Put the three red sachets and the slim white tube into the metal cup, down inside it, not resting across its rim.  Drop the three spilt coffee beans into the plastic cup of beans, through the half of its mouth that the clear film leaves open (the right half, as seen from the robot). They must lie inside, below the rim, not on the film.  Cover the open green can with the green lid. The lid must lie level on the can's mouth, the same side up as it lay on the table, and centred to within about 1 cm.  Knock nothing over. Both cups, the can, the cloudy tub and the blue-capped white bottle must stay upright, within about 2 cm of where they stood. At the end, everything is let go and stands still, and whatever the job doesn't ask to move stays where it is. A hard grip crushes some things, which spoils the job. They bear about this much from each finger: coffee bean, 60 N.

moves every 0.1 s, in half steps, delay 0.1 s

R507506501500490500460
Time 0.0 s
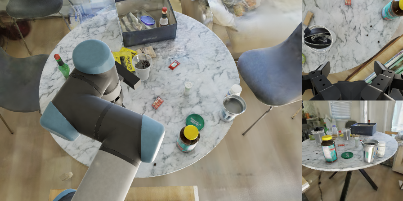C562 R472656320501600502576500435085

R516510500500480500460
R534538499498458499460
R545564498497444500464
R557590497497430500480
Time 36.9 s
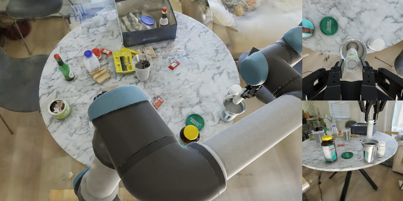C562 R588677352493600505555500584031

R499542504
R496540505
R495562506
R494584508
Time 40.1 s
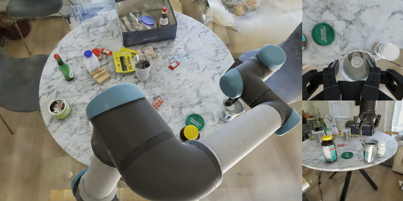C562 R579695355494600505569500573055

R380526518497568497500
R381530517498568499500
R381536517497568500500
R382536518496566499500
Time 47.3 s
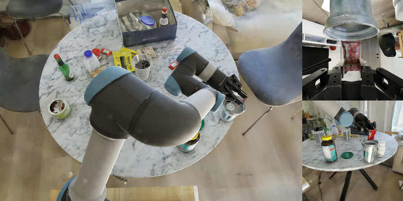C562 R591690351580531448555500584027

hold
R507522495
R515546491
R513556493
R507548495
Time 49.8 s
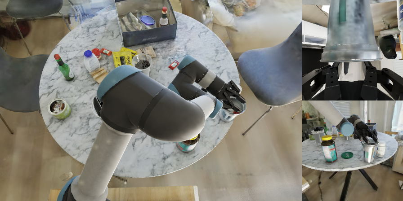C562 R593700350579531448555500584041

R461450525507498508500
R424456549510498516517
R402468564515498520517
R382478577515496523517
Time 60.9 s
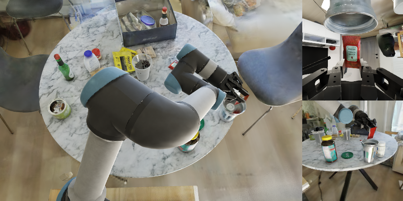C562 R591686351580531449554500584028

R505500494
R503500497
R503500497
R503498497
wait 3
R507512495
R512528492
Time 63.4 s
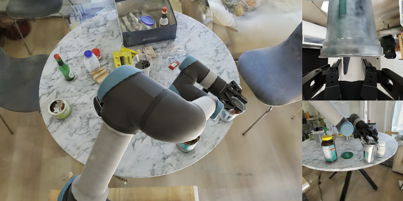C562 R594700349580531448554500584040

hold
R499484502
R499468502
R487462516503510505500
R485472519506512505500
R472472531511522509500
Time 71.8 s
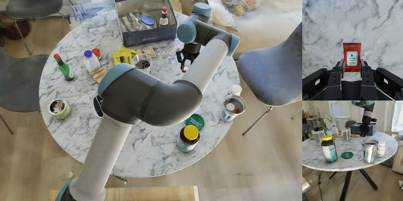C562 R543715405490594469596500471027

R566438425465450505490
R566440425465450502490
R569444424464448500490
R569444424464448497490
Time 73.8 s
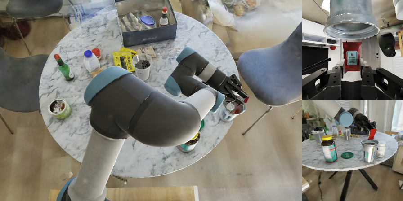C562 R591690351580531448555500584027

hold
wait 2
R504520498
R507544498
R505554497
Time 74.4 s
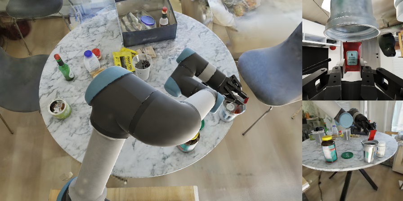C562 R592692351580531448555500584027

R501548498
R500532500
R500524500
R500514500
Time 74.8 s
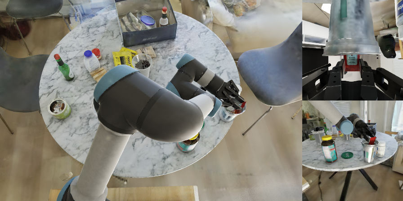C562 R592700350580530448555500584027

R500510500
R500506500500500500514
R500504500500500500514
R500502500500500500514
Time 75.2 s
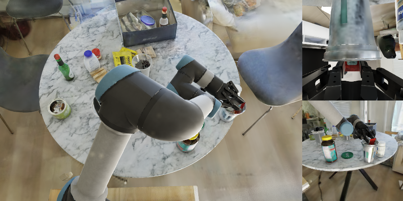C562 R592701350580530448555500584031

R502500501500500500506
hold
hold
hold
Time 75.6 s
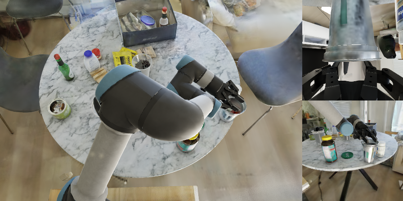C562 R592701350580530448555500584041

hold
R500484500
R500468500
R487456494508510509500
R473456491513518518500
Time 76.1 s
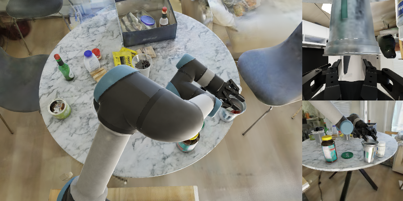C562 R592699350579531448555501584041

R451466484526532529500
R440476482532540536500
R428488478541548538540
R428494478545548536540
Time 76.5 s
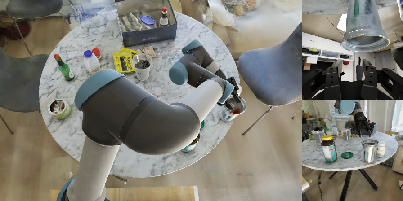C562 R583695347560553440571501571041

R428504478547548531540
R430506482549548529531
R430516482551548526519
R430522482552546522506
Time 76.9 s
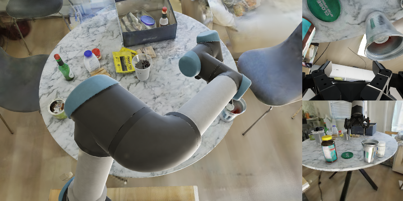C562 R570696344528580446589500546081

R431536480553546517500
R433544482553544514500
R439562484548540511500
R444574486543536507500
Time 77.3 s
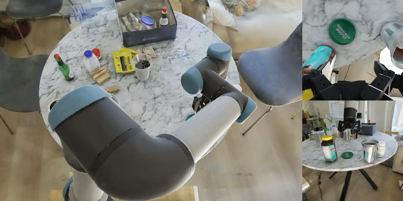C562 R557704340506596471598500519085

R461580491532528502500
R472578493523520500500
R487560497511510499500
R491546498506504499500
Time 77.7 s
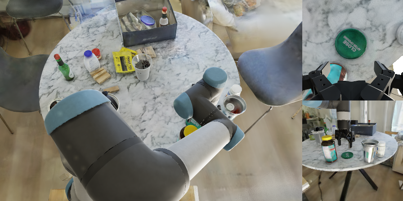C562 R551718339501599489600500503085

R497526500
R498518499
R498508499
R498504499
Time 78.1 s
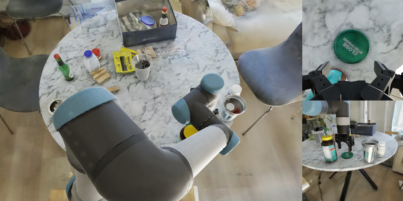C562 R550723338501600491600499502085

hold
hold
R497516487497500500500
R497530475494500501500
R500550474494500501500
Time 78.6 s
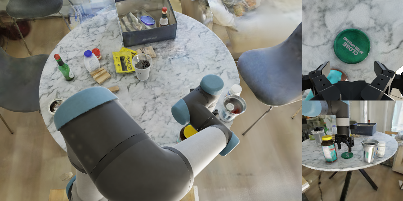C562 R550725337501600490600500502085

R503558484
R501548496
R500530500
R500512510
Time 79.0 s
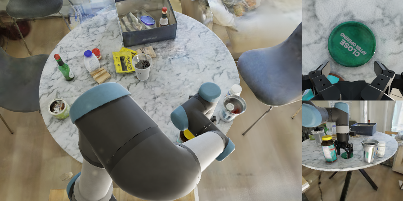C562 R550734335500599488600500502085

R499508517503500500500
R499502517504500501500
R499502514
R500500510503500500500
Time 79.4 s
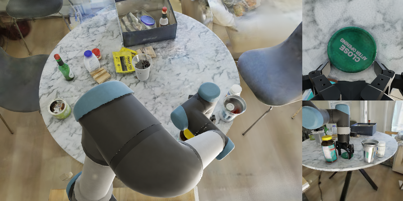C562 R550735337500599490600500502085

R501498508
R501498506
R500498503
hold
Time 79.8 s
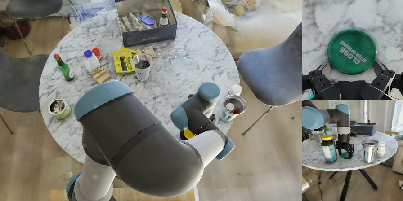C562 R550735338500600491600500502085

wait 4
R500496503
R500496503
R499494502500500500484
R500496500500500500484
R500496500500500500484
R500500500500500500490
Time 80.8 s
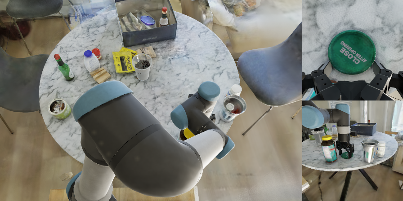C562 R550735338500600491600500502079

R500500500500500500490
R500500500500500500490
R489488501
R478476505500498500490
R448448510500494500490
R427430513500492500490
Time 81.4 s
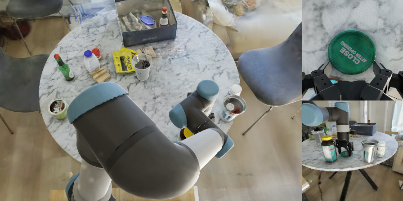C562 R547732339500600491600500502079

R400412512500490500490
R392408510500490500490
R381406507500490500490
R380408506500490500490
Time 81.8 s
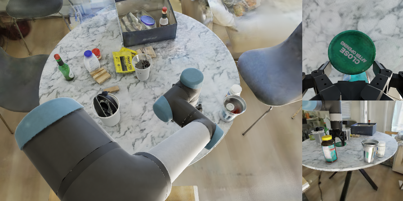C562 R530716341501600491600500508079

R376414500500488500490
R375420499500488500490
R372426497500488500490
R367430496502488501490
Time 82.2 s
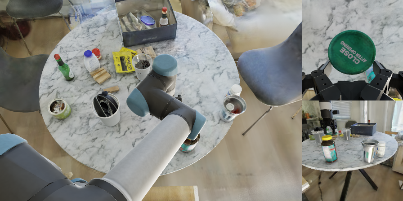C562 R508700342502600491599499516079

R366434494502488501490
R364438493502488501490
R361448493500488500490
R359454494500486500490
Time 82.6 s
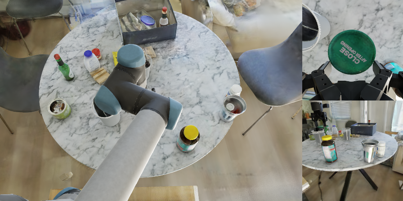C562 R483688340502600492597500523079

R356464494500486500490
R354470495500486500490
R353486494500486500490
R352494496500486500490
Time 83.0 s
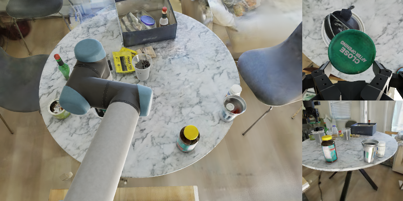C562 R457682339503600492595500532079

R353514497500486500490
R354526503500486500490
R360550505500486500490
R364562506500486500490
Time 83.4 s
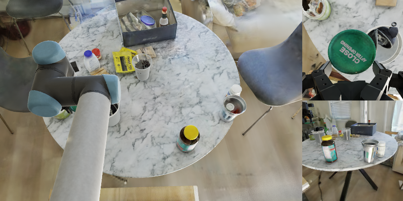C562 R430684339503600493592500540078

R380580508500486500490
R390588512498486499490
R415588513498490499490
R432580512498492499490
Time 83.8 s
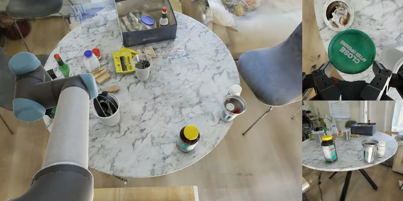C562 R409698341504600493588500548078

R457560509
R469546506500496500490
R483526505
R489518504
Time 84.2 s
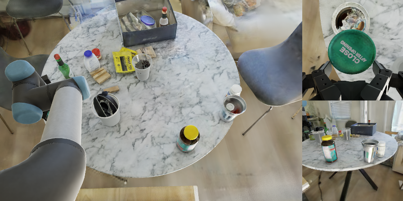C562 R401708342505600493586500551078

R496510502
R497506500
hold
hold
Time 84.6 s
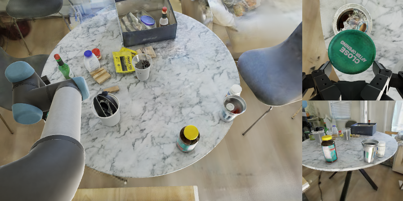C562 R400710342505600493586500551078

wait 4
R493506515
R486512527
R478520544
R475524547
R476528542
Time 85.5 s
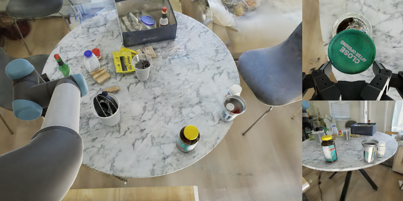C562 R397712348505600493586500551078

R482528532
R489524517
R495518509
R499512502
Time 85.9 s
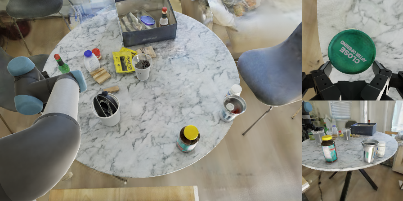C562 R394717353505600493586500551078

R500510500
R500506500
R501506498
R501504498
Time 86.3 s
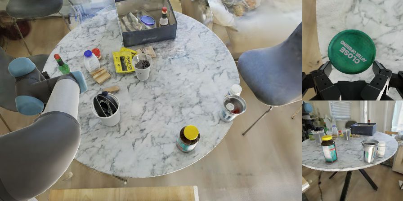C562 R394718353505600493586500551078

hold
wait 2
R501502498500498500514
R501504498500498500507
R504502495500498500507
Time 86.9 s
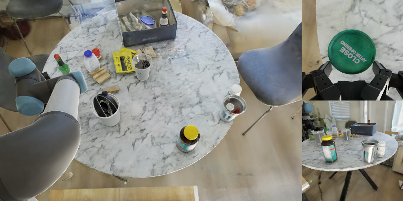C562 R394719353505600493586500551081

R505498494
R505480491
R506464492
R509426489
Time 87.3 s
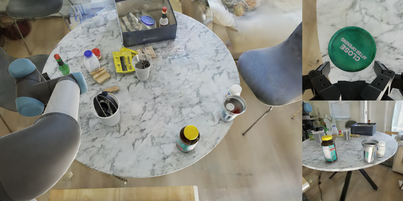C562 R394718352505600493586500552085

R511400486
R511388486
R510398488
R508422493
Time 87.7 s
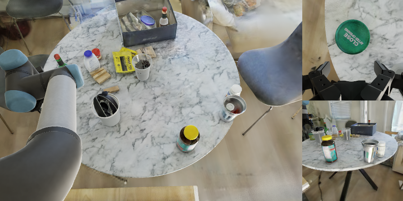C562 R396702349505600492586500552085

R507440495
R506464499
R504474501
R503486503
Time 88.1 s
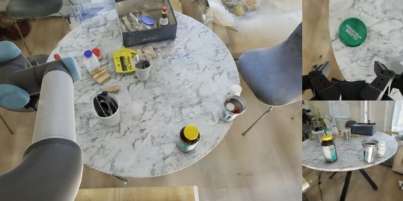C562 R397693347505600492586500552085

R502490501
R502492501
R503494503
R502496501
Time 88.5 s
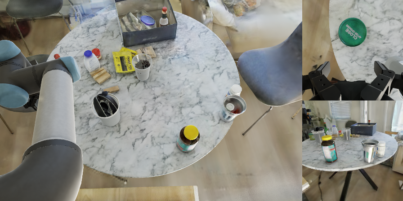C562 R397692347505600493586500552085

R500498503
hold
hold
hold
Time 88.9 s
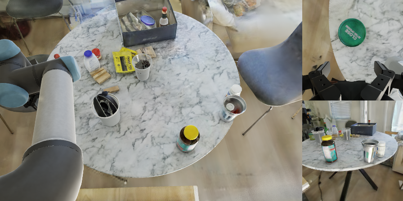C562 R397691348505600493586500552085

hold
hold
hold
hold
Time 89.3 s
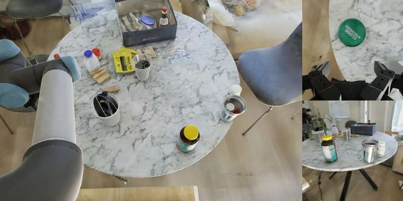C562 R397691348505600493586500552085

hold
hold
hold
hold
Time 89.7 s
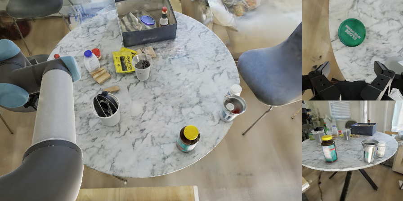C562 R397691348505600493586500552085

hold
hold
hold
hold
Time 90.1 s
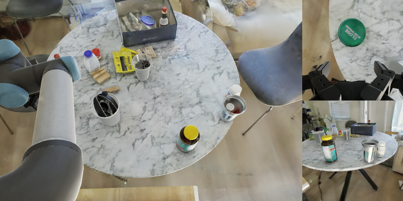C562 R397691348505600493586500552085

done
